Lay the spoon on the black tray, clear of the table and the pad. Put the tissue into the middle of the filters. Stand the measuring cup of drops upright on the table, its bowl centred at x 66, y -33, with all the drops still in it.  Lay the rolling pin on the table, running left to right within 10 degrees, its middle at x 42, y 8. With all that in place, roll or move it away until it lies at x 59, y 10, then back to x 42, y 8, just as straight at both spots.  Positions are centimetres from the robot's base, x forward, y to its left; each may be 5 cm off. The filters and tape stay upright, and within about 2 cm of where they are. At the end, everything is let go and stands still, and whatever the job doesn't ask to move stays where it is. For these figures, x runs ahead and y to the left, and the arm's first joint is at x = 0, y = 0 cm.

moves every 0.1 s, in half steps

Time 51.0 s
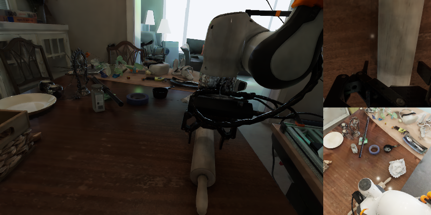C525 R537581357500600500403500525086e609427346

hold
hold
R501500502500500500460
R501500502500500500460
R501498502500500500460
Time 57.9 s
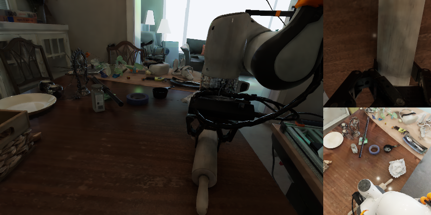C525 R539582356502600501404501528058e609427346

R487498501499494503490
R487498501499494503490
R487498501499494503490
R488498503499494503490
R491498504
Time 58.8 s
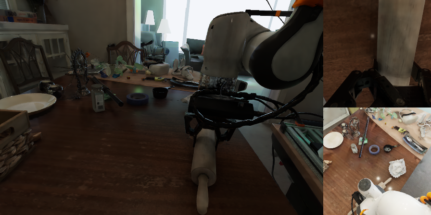C525 R537581357500600501403500525058e609427346

hold
hold
hold
hold
hold
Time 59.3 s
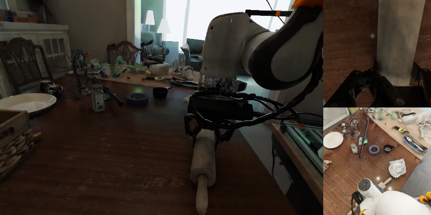C525 R537582357500600501403500525058e609427346

R500498500500500500531
R500498500500500500531
R500476500500500500531
R504456500499500498523
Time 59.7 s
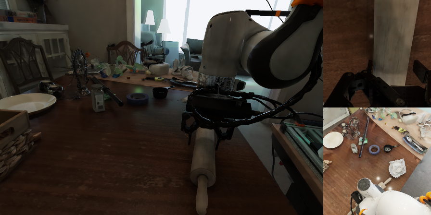C525 R535580357499600501403499524079e610427346

R512414500501500497514
R519378500500502496505
R522352498
R526342495
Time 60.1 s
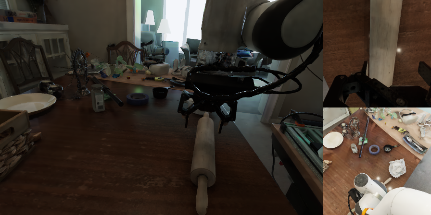C525 R533565357499600500403499523088e621423352

R528368496
R529400500
R529448505504504495500
R527482509506504494500
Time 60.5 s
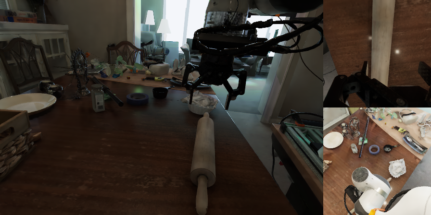C525 R534549355498600497403498523088e635420358

R524502508508504495500
R523510509508504495500
R522510508507504493500
R522510508506504494500
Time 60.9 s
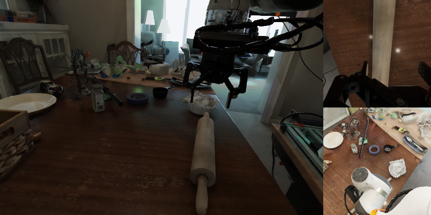C525 R535549356499600499403499524088e636420358

R518510505505502497500
R512508504
R508504502
hold
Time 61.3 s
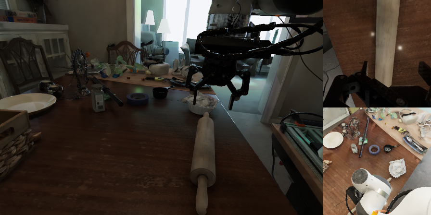C525 R537550357500600501403500525088e636420358

hold
hold
hold
hold
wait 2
